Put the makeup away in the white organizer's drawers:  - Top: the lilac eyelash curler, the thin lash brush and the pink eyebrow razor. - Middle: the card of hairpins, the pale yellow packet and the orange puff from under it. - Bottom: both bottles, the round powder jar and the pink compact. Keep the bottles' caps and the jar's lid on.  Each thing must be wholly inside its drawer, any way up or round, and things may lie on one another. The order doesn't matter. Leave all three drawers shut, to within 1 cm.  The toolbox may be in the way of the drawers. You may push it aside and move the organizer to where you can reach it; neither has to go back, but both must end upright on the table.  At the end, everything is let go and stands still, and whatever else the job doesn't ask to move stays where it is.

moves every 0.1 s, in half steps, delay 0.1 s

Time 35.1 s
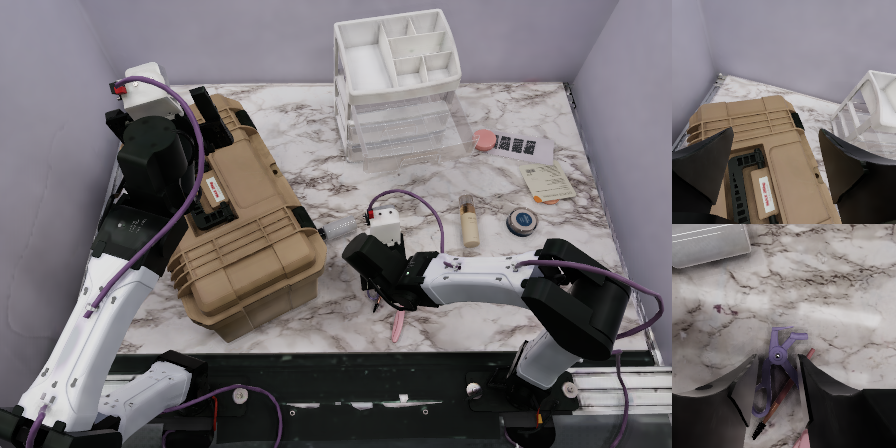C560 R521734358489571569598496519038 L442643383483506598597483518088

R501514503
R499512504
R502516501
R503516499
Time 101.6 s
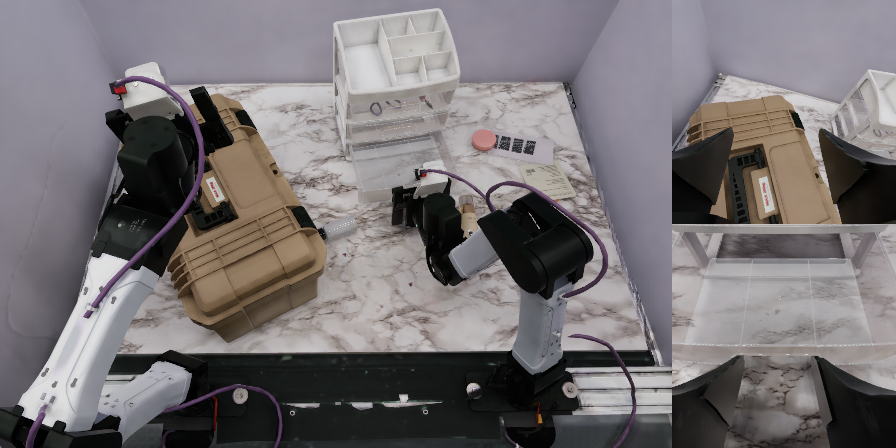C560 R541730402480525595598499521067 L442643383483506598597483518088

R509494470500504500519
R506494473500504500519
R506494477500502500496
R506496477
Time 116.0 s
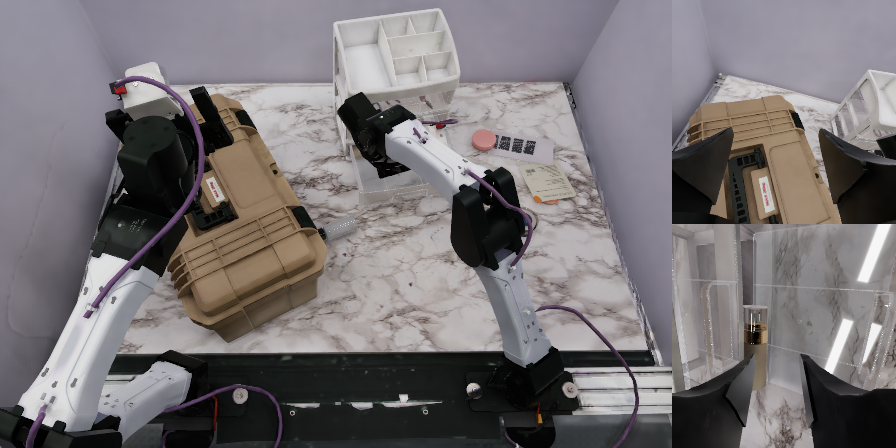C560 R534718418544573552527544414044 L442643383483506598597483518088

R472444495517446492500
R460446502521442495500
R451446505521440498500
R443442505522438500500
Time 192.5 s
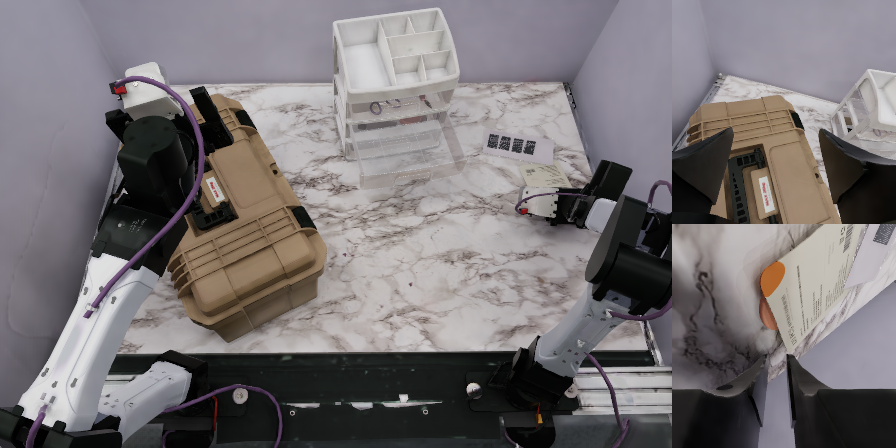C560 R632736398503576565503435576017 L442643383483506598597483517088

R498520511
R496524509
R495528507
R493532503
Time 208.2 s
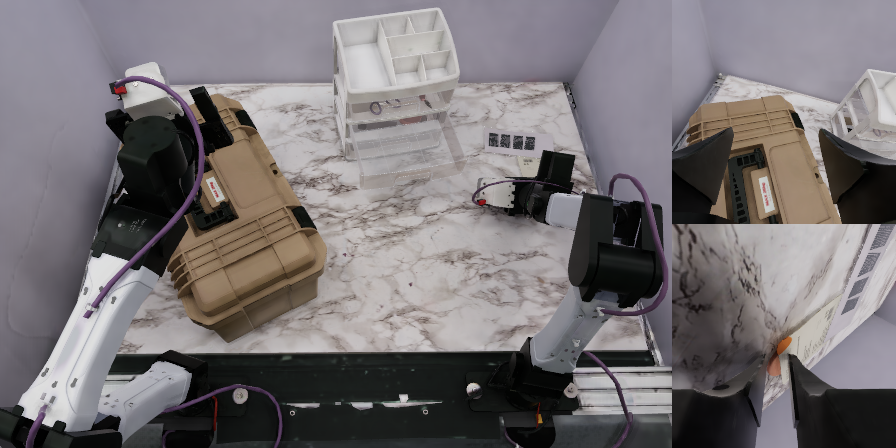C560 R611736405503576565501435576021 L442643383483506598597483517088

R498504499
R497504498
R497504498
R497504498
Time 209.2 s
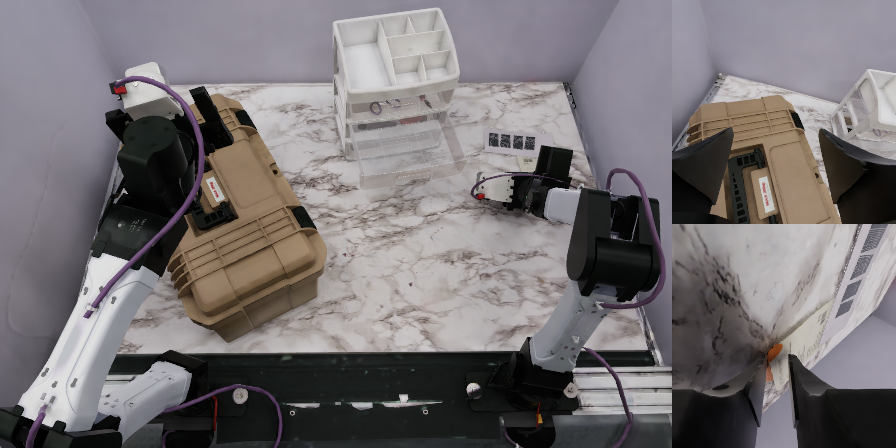C560 R611736408503575566502434575020 L442643383483506598597483517088

R498512492497500501490
R500510490499500502495
R500510490499500502493
R501510488499500502494
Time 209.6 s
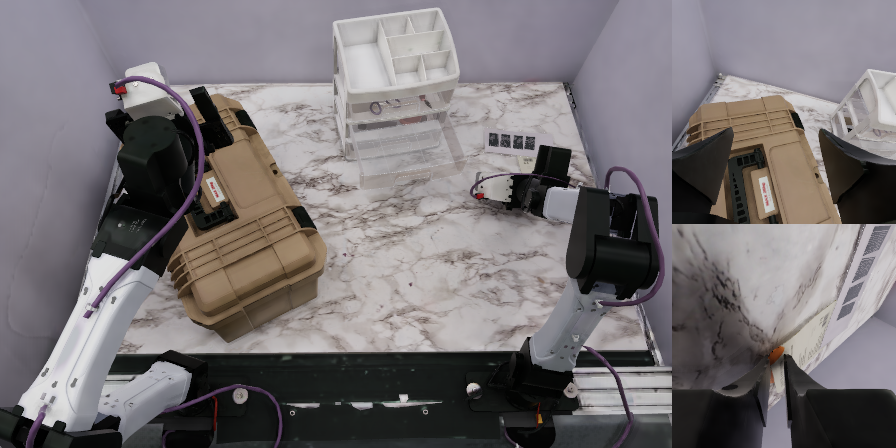C560 R611737409502575566502434575012 L442643383483506598597483517088

R501510488499500502489
R499508487497500501489
R499508487497500501489
R499508487
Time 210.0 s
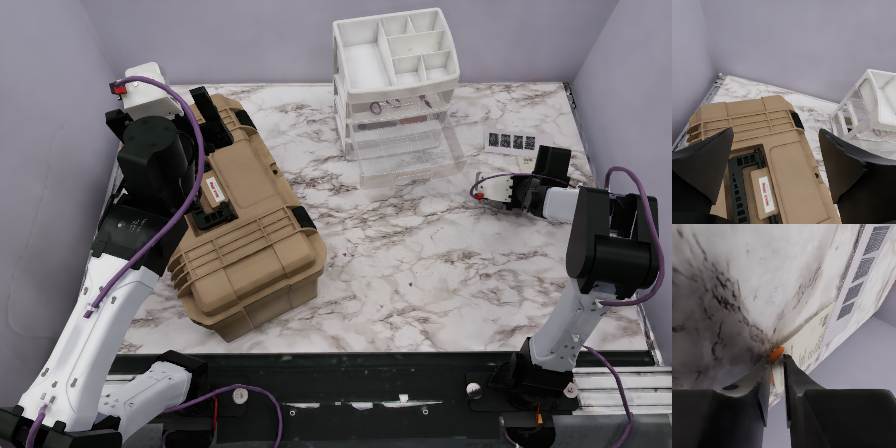C560 R611737409503575566502434575011 L442643383483506598597483517088

R499502487
R499494487
R501480488
R500466490
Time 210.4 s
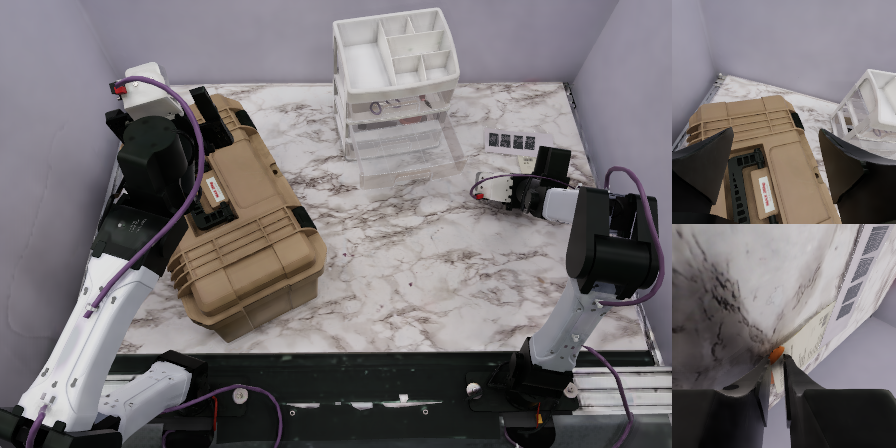C560 R611737409503575566502434575011 L442643383483506598597483517088

R501448496
R502430504
R501420513
R501410520
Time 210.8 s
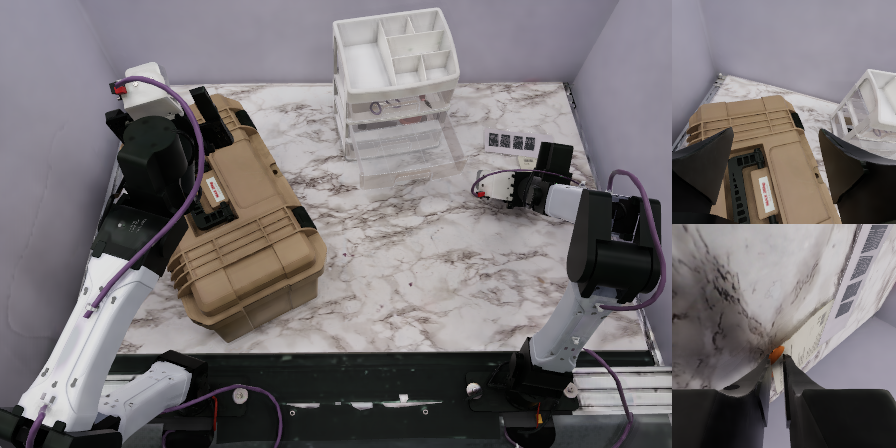C560 R611734408502578563503437578010 L442643383483506598597483517088

R503406524506500499491
R505404525508500498492
R505398511511500498492
R504390498513500499493
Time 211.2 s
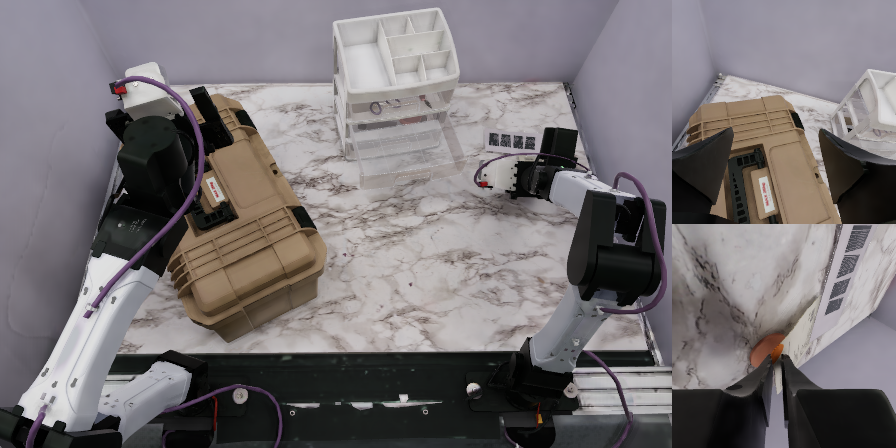C560 R610729409501580560503440580007 L442643383483506598597483517088

R504400498514500497494
R506412509517500497494
R508428517517500497500
R509436523517500497500
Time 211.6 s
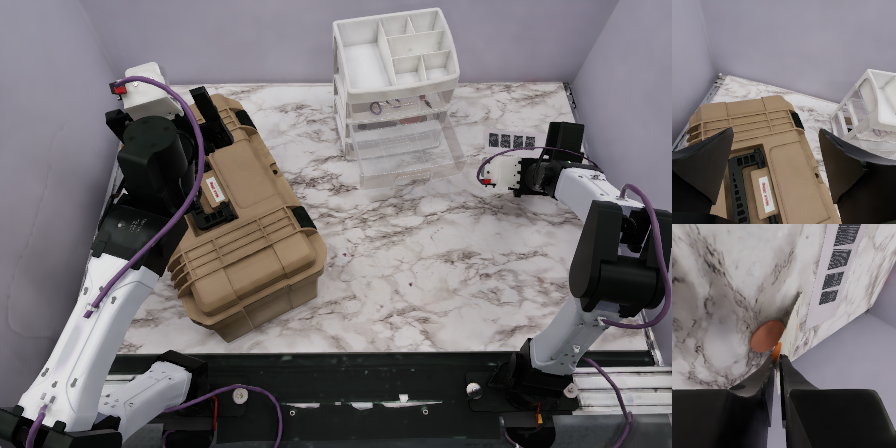C560 R610724406501581559503441581004 L442643383483506598597483517088

R509436523517500497500
R509436523517500497497
R509440523517500497497
R508448520517502497497
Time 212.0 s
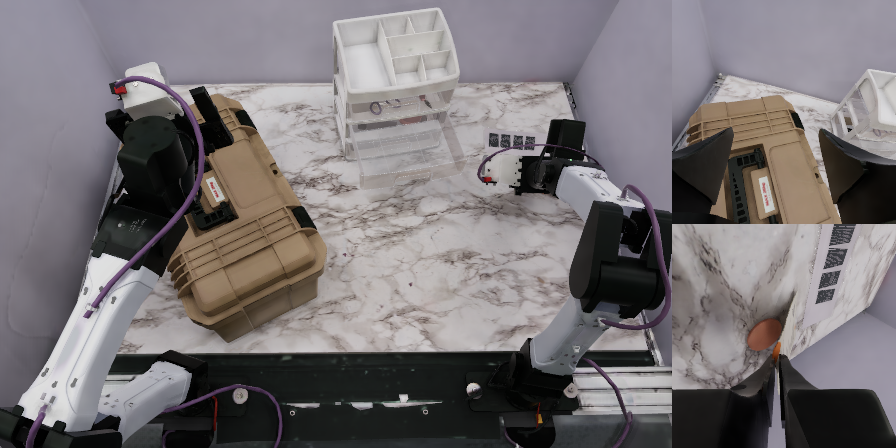C560 R610720407501580561503439579003 L442643383483506598597483517088

R507466515512502496498
R507486507507502497500
R507496507
R507496507
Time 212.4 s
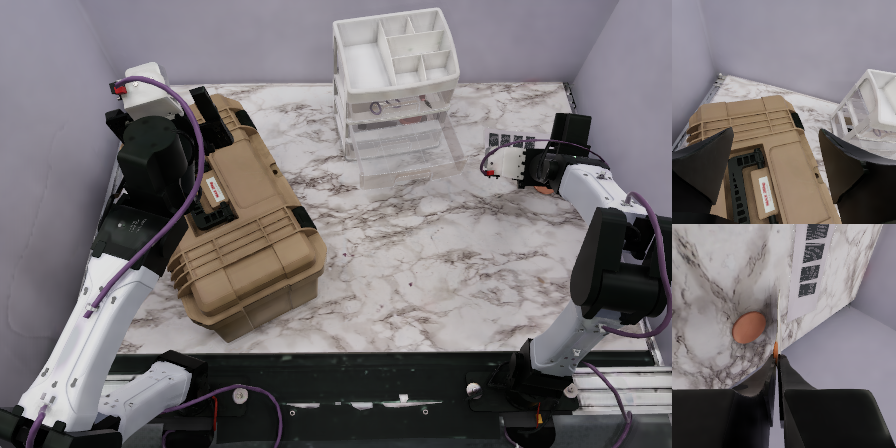C560 R610716408501577563502437577002 L442643383483506598597483517088

R505498506
R504498505
R502500504
hold
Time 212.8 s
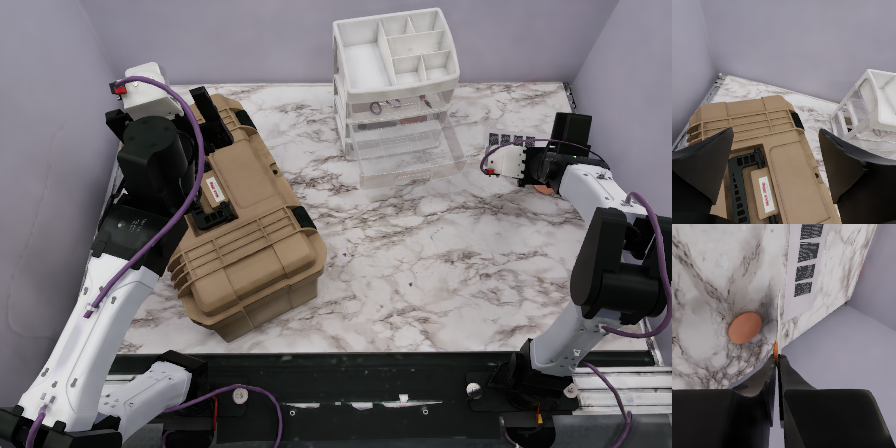C560 R610715409501576565502435576002 L442643383483506598597483517088

R503504499
R504506498
R502506497
R501506498
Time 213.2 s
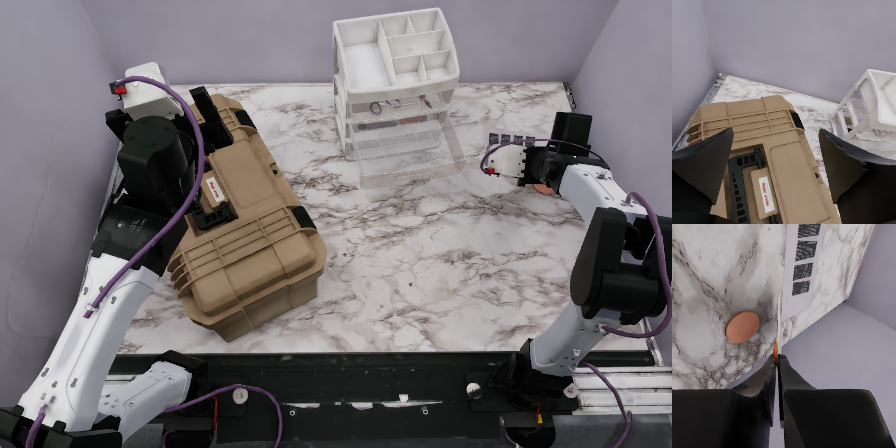C560 R611715409502576565502435576002 L442643383483506598597483517088

R499506497
R499506497
R499506497
R499506497
R499506497
R474468492501494498499
R449432486504488498499
R420400479505486496499
R397372477509484494499
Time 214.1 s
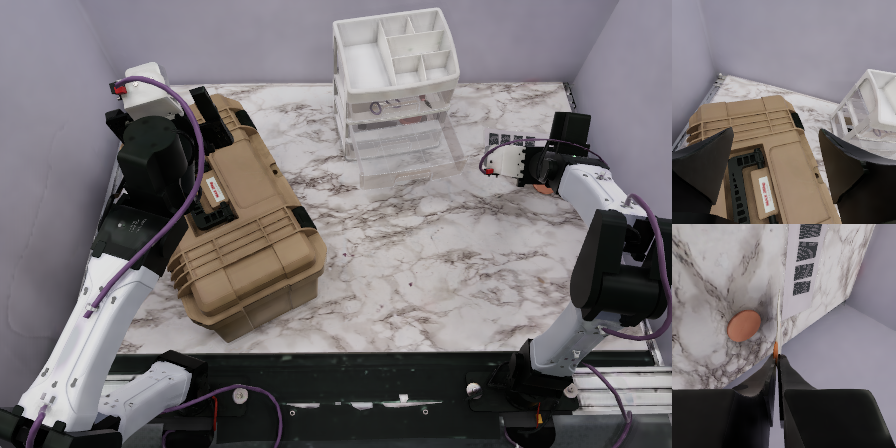C560 R607711408501576565499435576002 L442643383483506598597483517088

R389366477509488494499
R394382474503492495499
R398402469496496495499
R397412466492498494499
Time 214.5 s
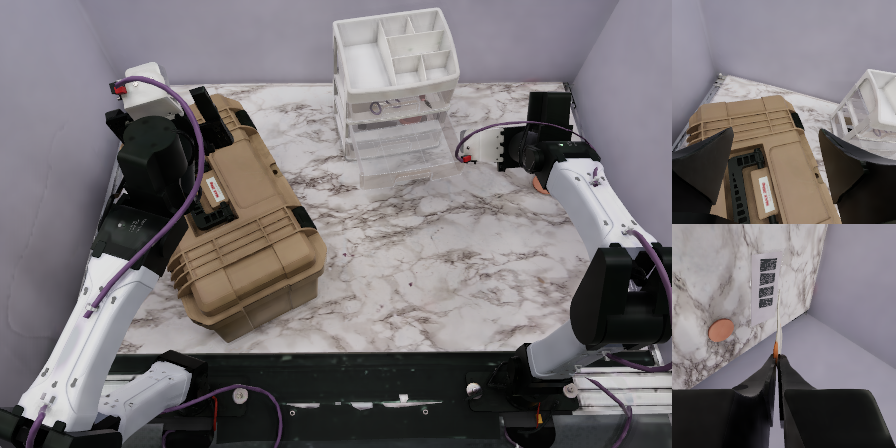C560 R591693408497571571491429570002 L442643383483506598597483517088

R406426467492500494499
R417440469492500494499
R428458475492502494499
R456486479489504495499
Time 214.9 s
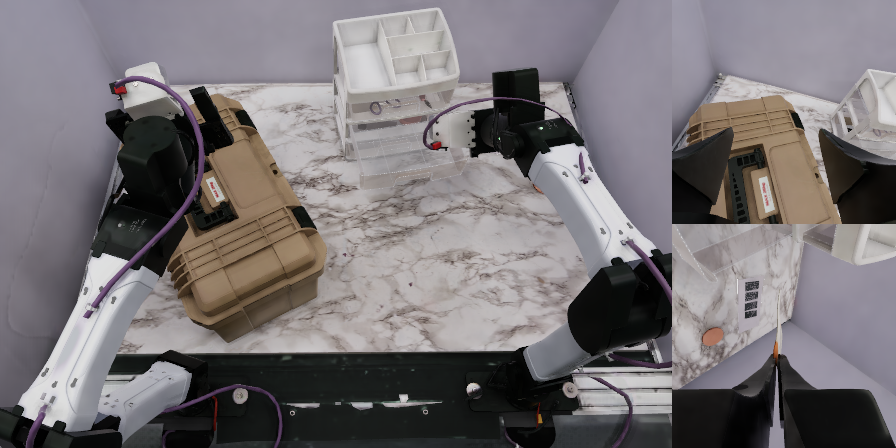C560 R574678406495569572487428569002 L442643383483506598597483517088

R448498484489504495499
R440500485489502495499
R417492489492500494499
R435490492493500495499
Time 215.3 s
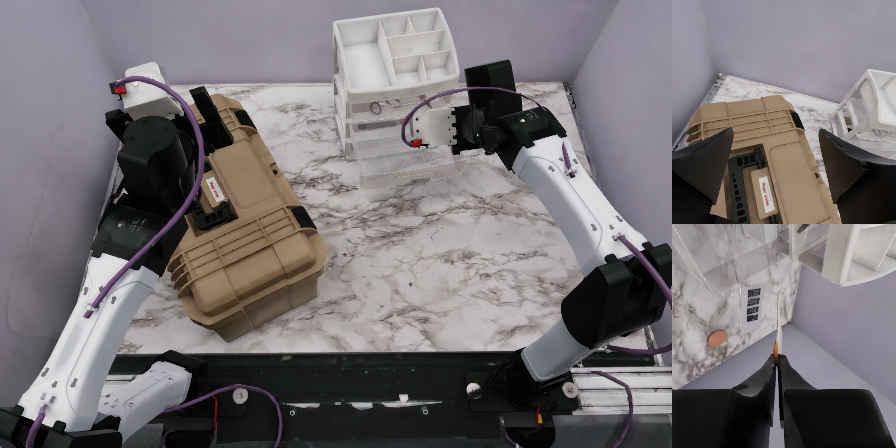C560 R563676405496572570485431570002 L442643383483506598597483517088

R441500491492502497499
R441510491491502496499
R421512492492500497499
R434512491492498497499
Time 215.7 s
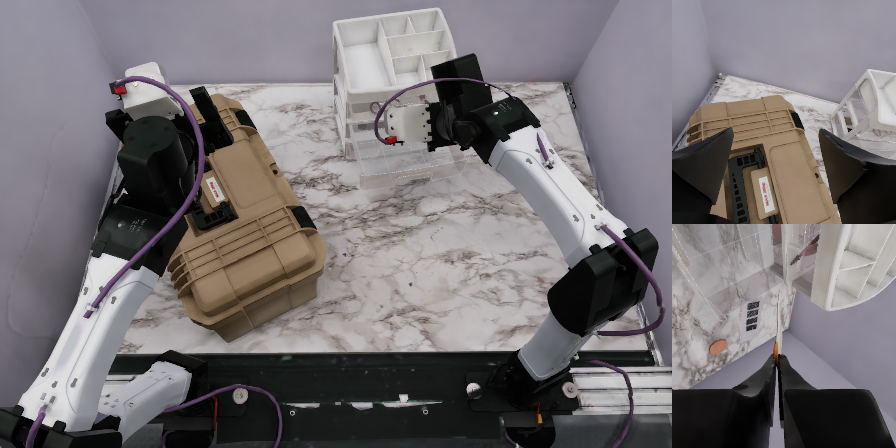C560 R554675405495573569485432571002 L442643383483506598597483517088

R438518491493500500499
R440522495493500500499
R423524498492500502499
R435522496493498500499
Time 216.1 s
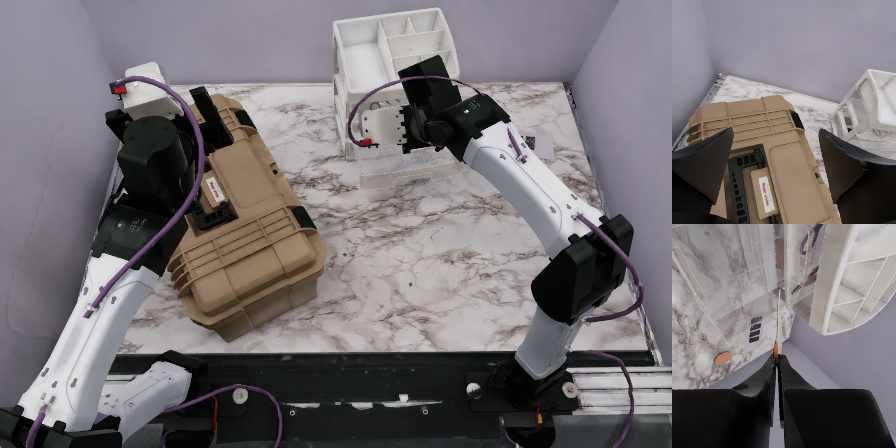C560 R541678405493574567484433573002 L442643383483506598597483517088

R440536500491496503499
R447544503488496506499
R451540508490496508499
R452552520493494507499
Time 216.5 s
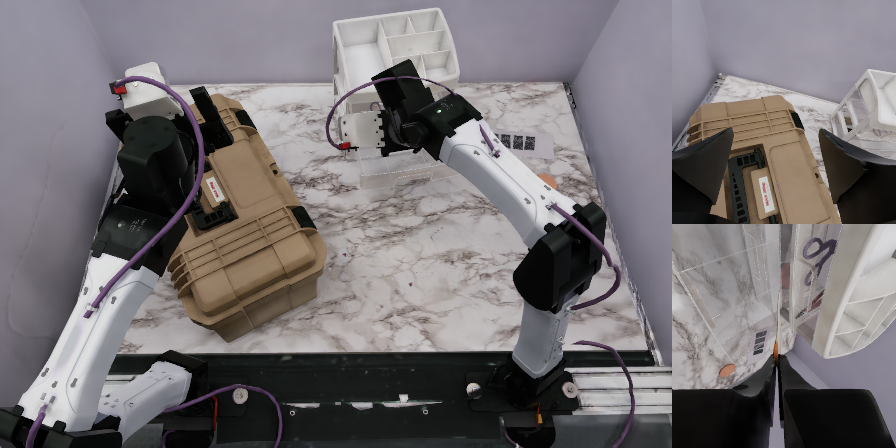C560 R534684407492577563484436575002 L442643383483506598597483517088

R461562529498494506499
R468562536507496507499
R476568539511496505499
R482554529508496503499
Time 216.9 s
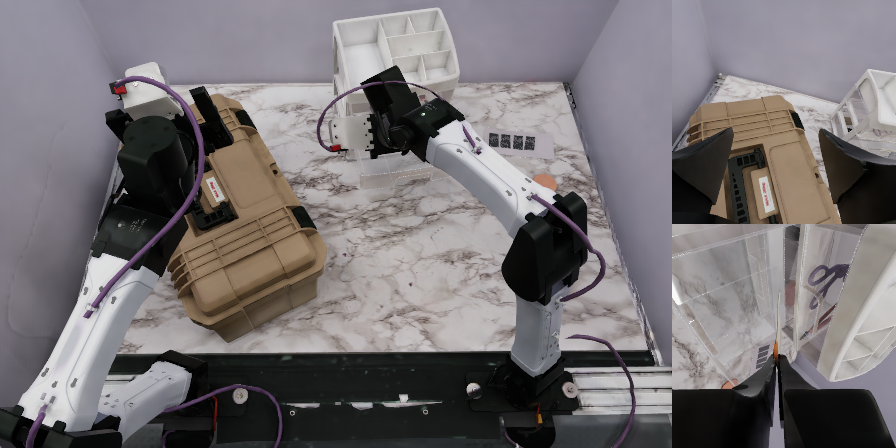C560 R530691410489577563485436575002 L442643383483506598597483517088

R485540529511496502499
R486530527512496504499
R491536516504496501514
R495538504497496498507
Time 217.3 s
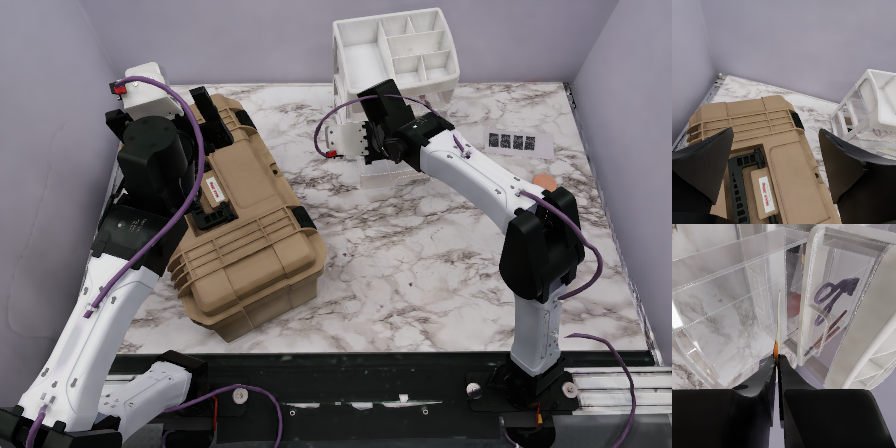C560 R528697413487574566487433573002 L442643383483506598597483517088

R494526501495494497506
R499532494492496494500
R501534491489496495500
R501538488487496494500
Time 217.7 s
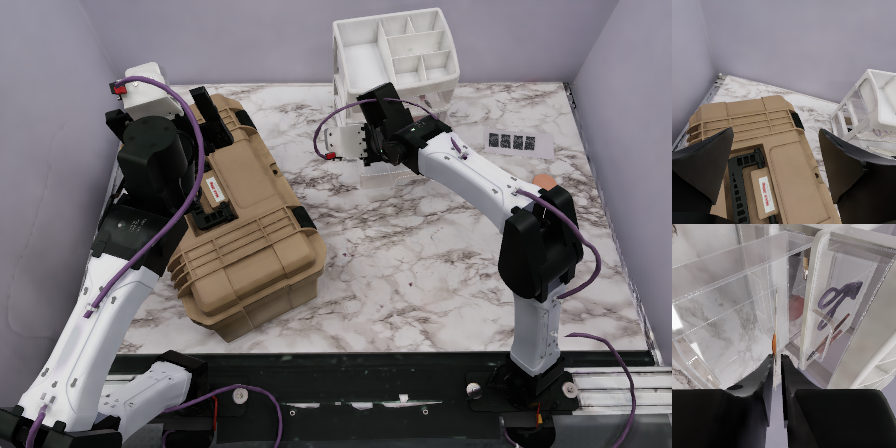C560 R528699413487574566487433573007 L442643383483506598597483517088

R502540487485496494509
R503544485483496493509
R504544483483496493507
R503536485485496494500
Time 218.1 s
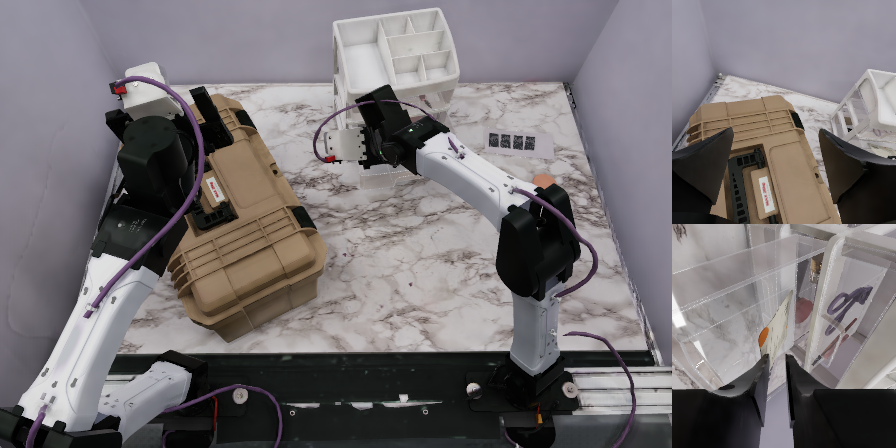C560 R528702413488577563485436575016 L442643383483506598597483517088

R502528487488496496500
R502522489489498498500
R501520491491498496500
R501520491491498496500
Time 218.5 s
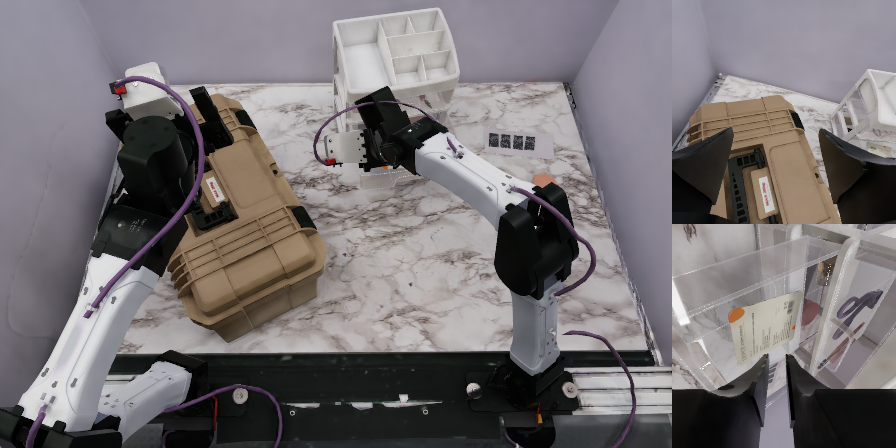C560 R528703412488578562484437576016 L442643383483506598597483517088

R501518491492498497500
R502514494494498498500
R501504496
hold
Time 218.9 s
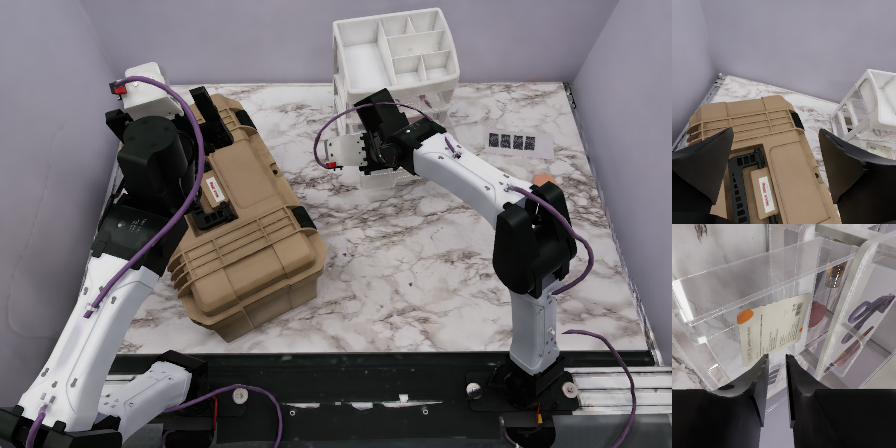C560 R528706411488580559483440578016 L442643383483506598597483517088

hold
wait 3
R501488496
R502480489
R505462479
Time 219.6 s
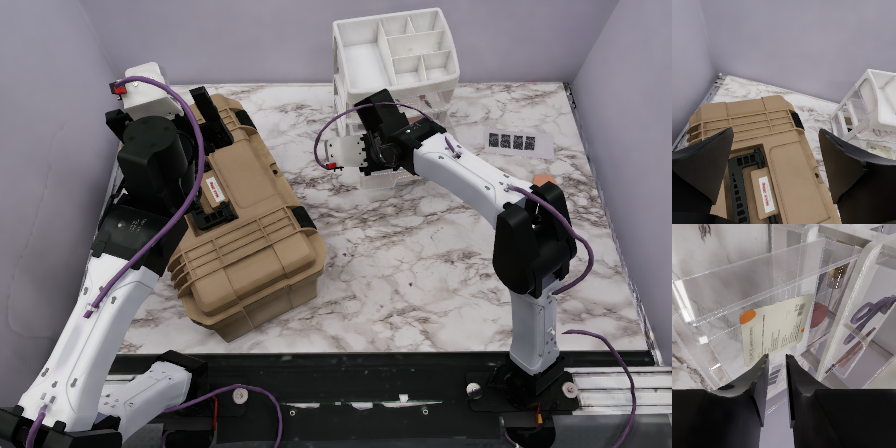C560 R528706411488581558483441579016 L442643383483506598597483517088

R508444471
R513418460
R511390452507502505500
R534392458505510511500
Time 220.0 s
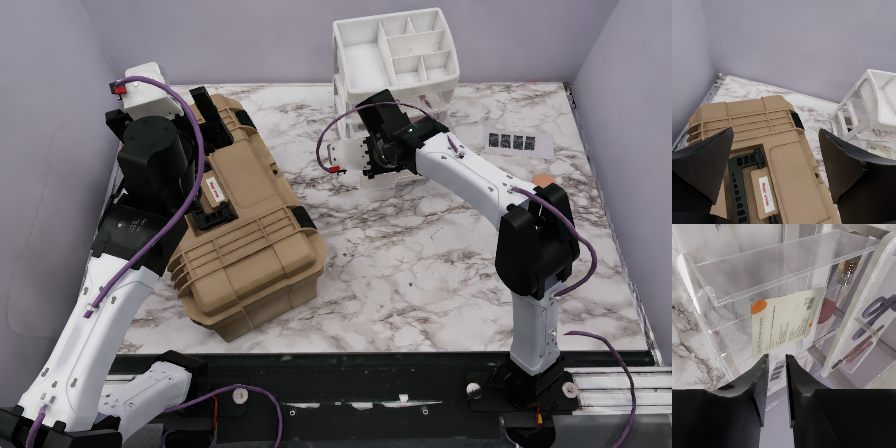C560 R531703407490583555482444581016 L442643383483506598597483517088

R555410465499518516500
R578438471491524516500
R592470479488528518500
R598486485486528520500
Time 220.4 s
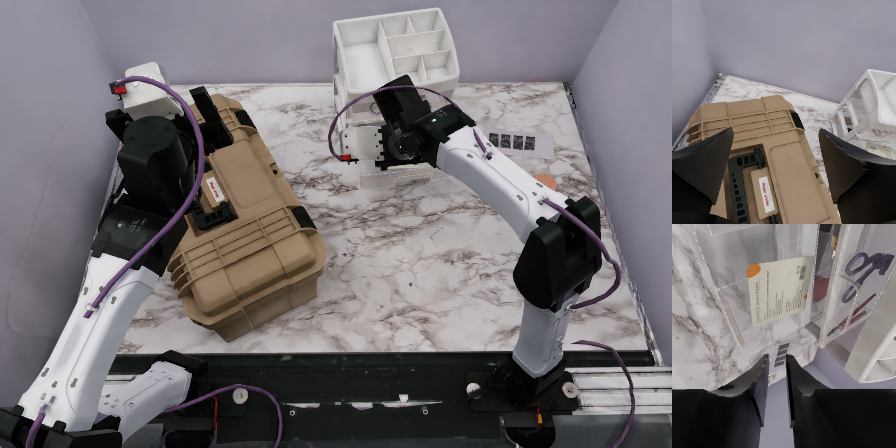C560 R538694403490583555490444582016 L442643383483506598597483517088

R590496482487526523500
R564500478490518518500
R560510480489516519521
R562516484489518519521
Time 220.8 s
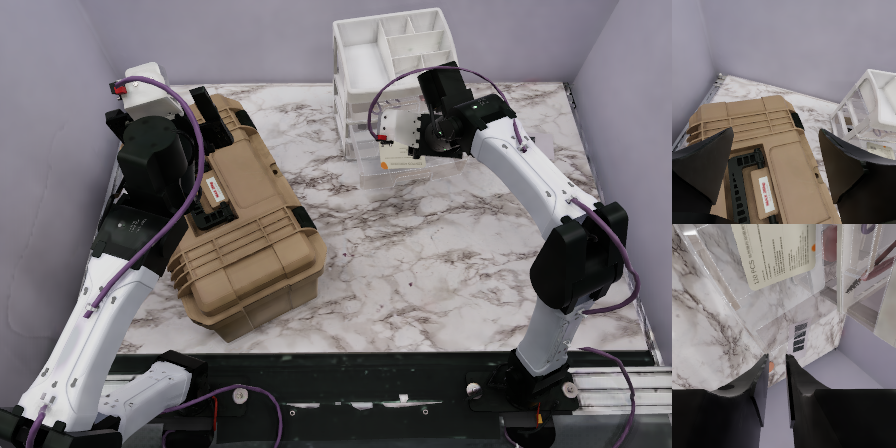C560 R554694404491585551508449586022 L442643383483506598597483517088

R572522487487520523514
R561512489492518519500
R559512492491516520516
R556514492492516522516
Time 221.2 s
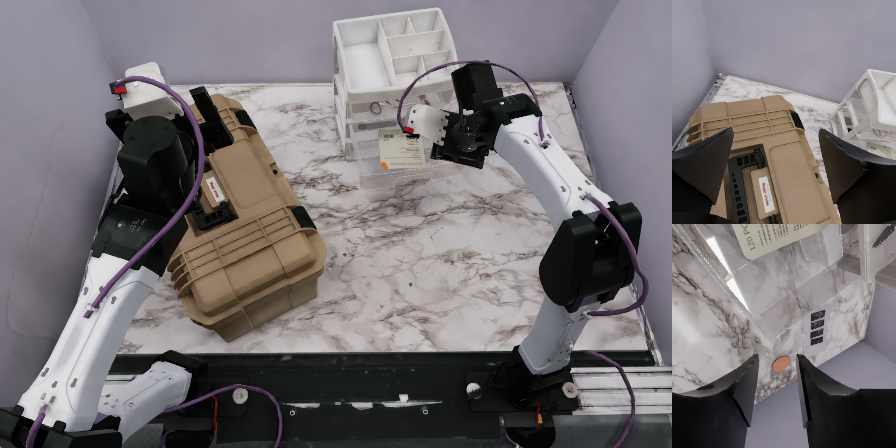C560 R566698404490588547522456587041 L442643383483506598597483517088

R562518494490518525512
R552518492491516520500
R554522496491516520517
R553530497488514521517
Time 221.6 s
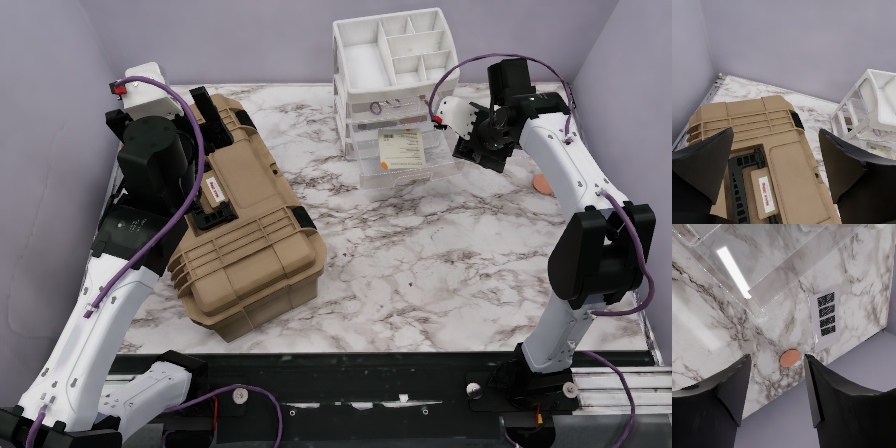C560 R578699405487588546535461585058 L442643383483506598597483517088

R559540499486516524512
R546540500486514520500
R549542502486514520507
R549534507488514521507
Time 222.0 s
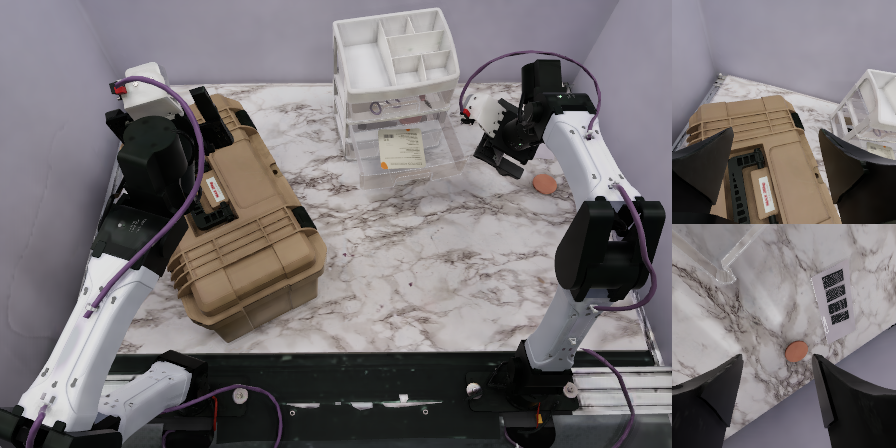C560 R588704406484589543545468584070 L442643383483506598597483517088

R555534511489516524505
R545524512492514522500
R549524510492514522500
R548526508491514523500
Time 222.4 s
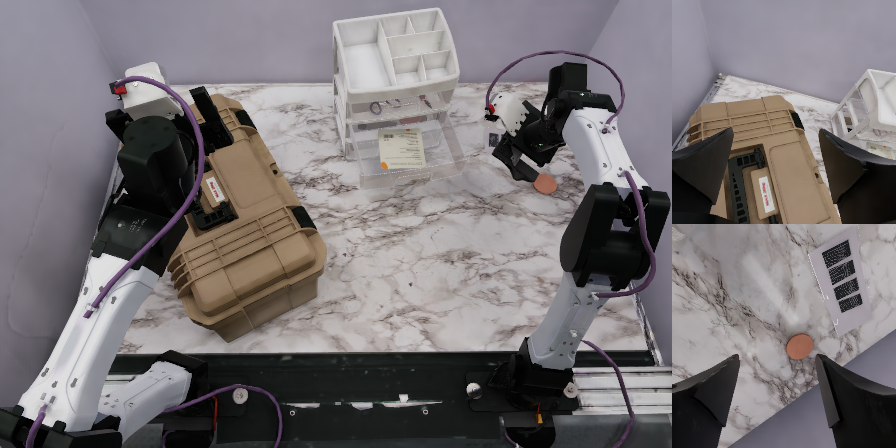C560 R600710407481590539556477580076 L442643383483506598597483517088

R553530515492514526500
R539526510492512522500
R545534505491514523500
R543534505491514523500
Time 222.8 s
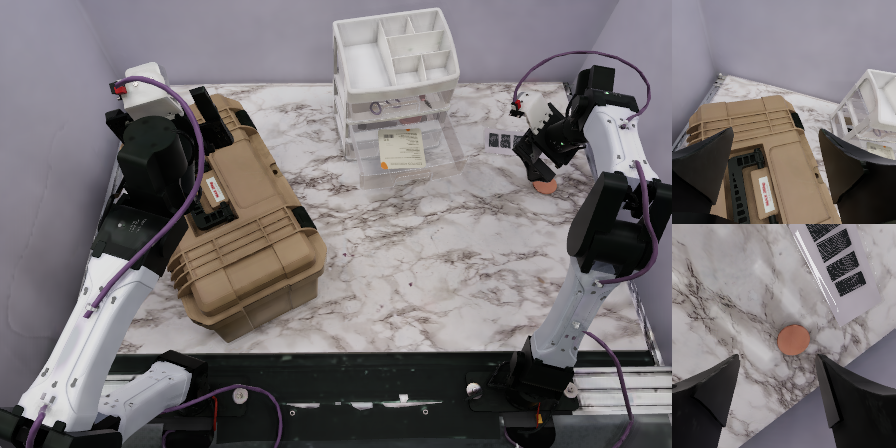C560 R609714409477589538564484575076 L442643383483506598597483517088

R544536511492514526500
R532534507494512523500
R522536500494512523500
R508532498495510521500
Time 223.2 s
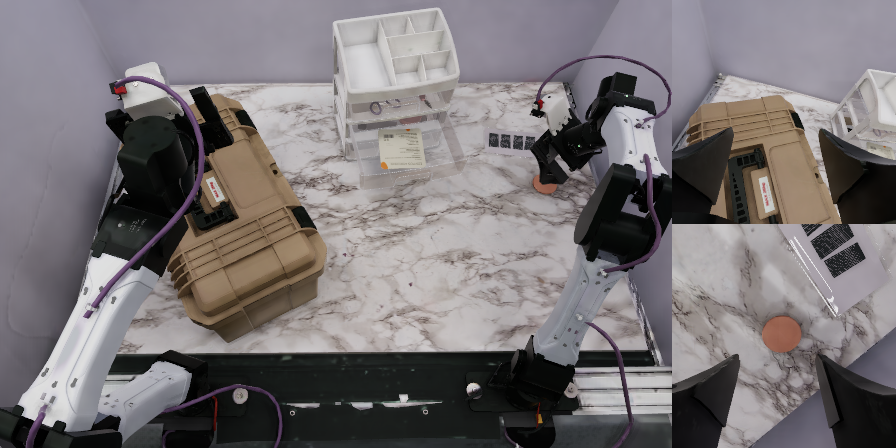C560 R620721410473589537572493569076 L442643383483506598597483517088

R499530504496508519500
R497528508498506518500
R499522509500506514500
R496510509504504512500
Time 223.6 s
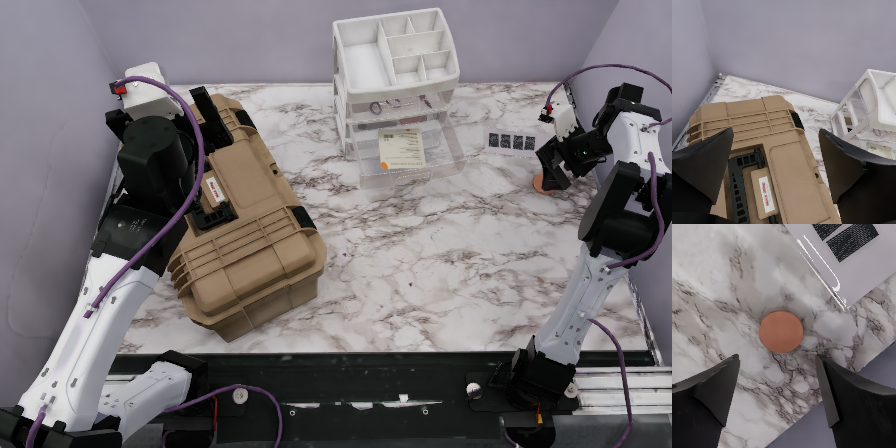C560 R620726410469588535574499567076 L442643383483506598597483517088

R495506511505504511500
R495510511504502508500
R493516507503502507500
R489522505503500507500
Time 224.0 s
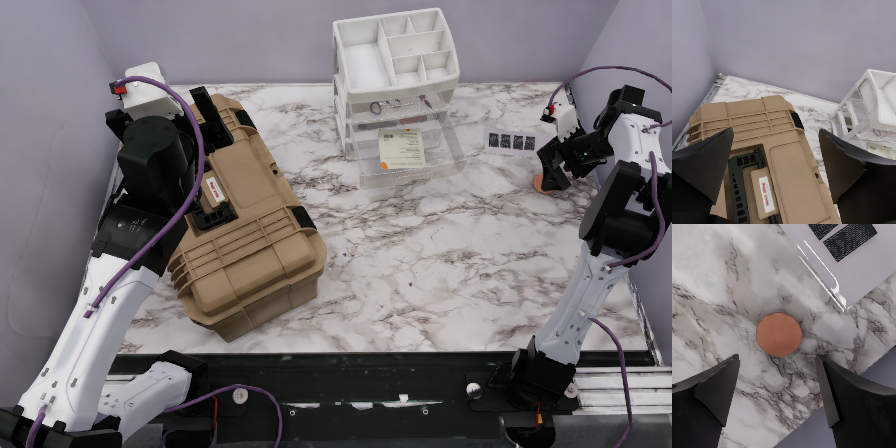C560 R621727411468587537575500566076 L442643383483506598597483517088

R489526502500500507500
R487526498500500507500
R487520498498500506500
R486518495497500508500
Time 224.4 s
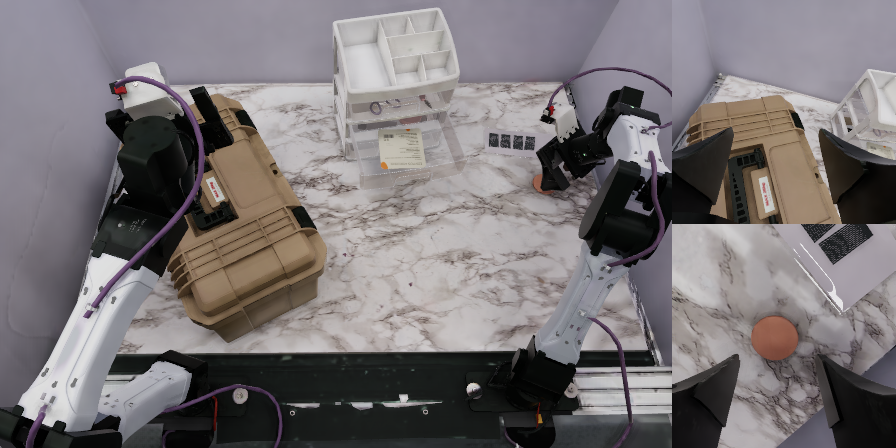C560 R621728412468587538575499566076 L442643383483506598597483517088

R488514496498500506500
R488514496498500506500
R488512496498500506500
R489512495498500506500
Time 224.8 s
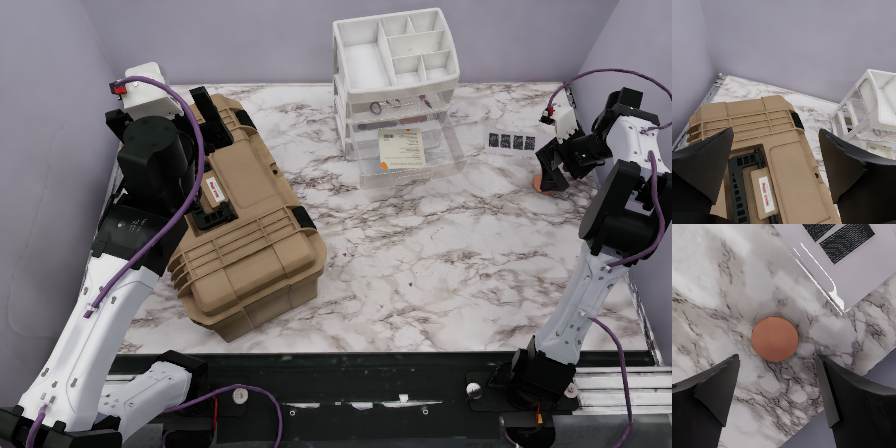C560 R621729412468587538576499565076 L442643383483506598597483517088

R492510497498500506500
R494506498
R497504501
R500498500
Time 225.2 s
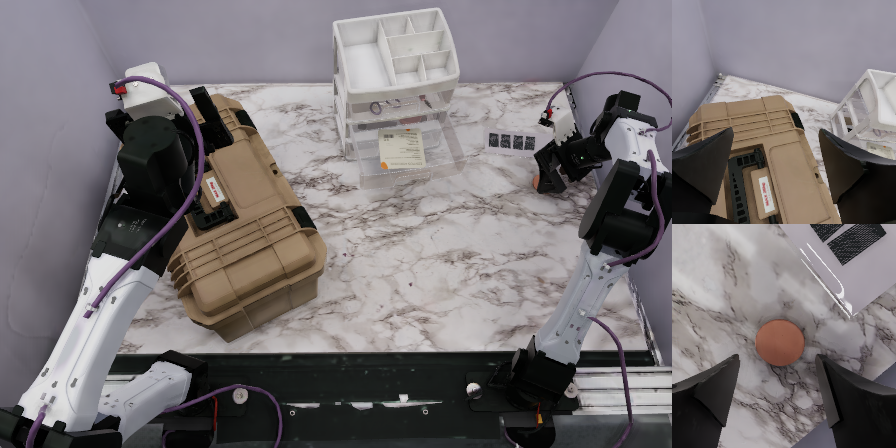C560 R620731411466586537576502565076 L442643383483506598597483517088

R500496500
hold
hold
R503496499
R502496501
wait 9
R502506501
R502516501
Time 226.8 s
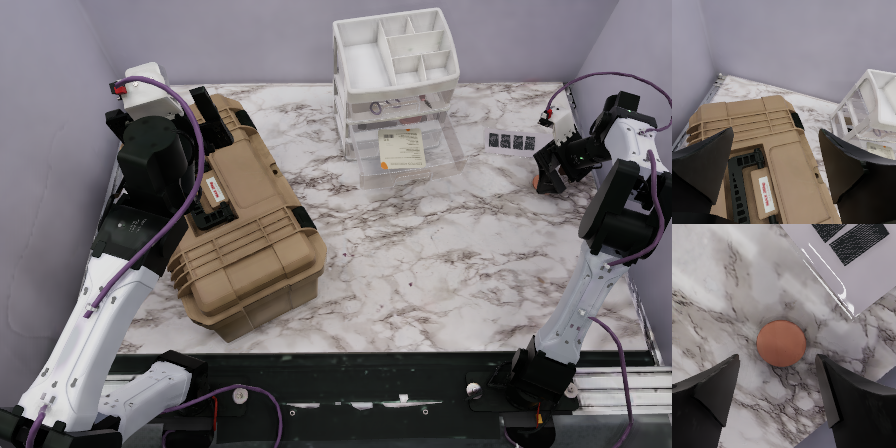C560 R620731411465586537576502566076 L442643383483506598597483517088

R501520503
R501526503
R500532500
R501538498
R499538494
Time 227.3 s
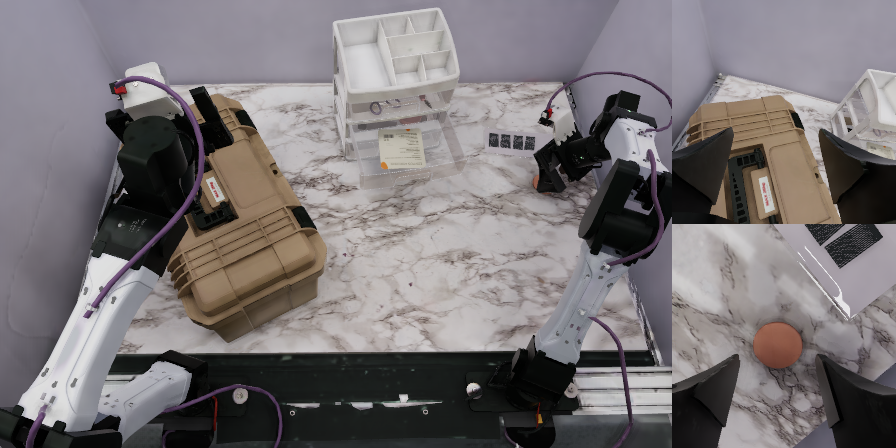C560 R620731412466586538576501566076 L442643383483506598597483517088

R499538494
R499536494
R498532496
R499528494
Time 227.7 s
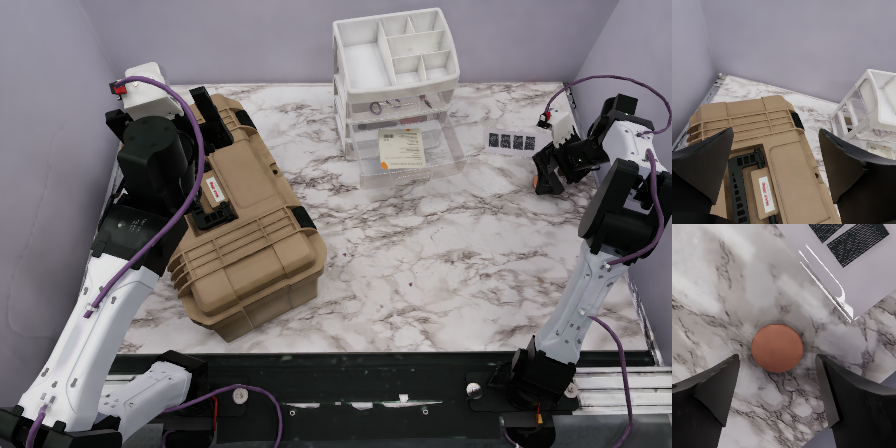C560 R620733412466586538576501566076 L442643383483506598597483517088

R497526493
R497524493
R497524493
R497524493
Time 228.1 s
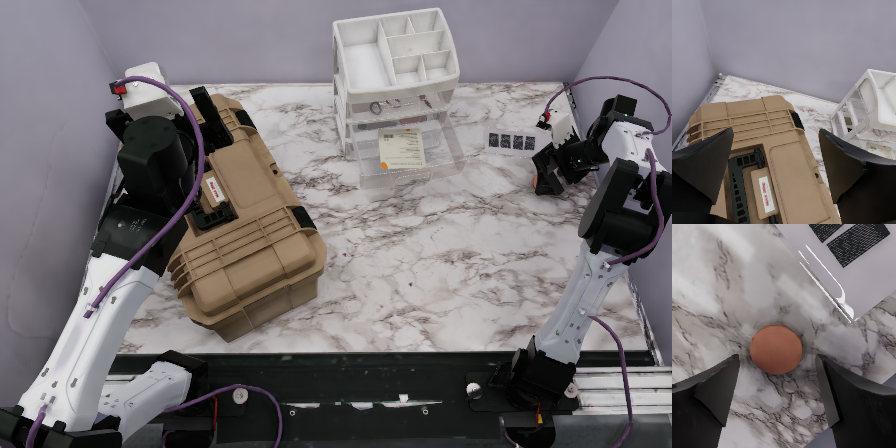C560 R620734412466586538576501566076 L442643383483506598597483517088

R499520494
R498514496
R500506500
R499506497
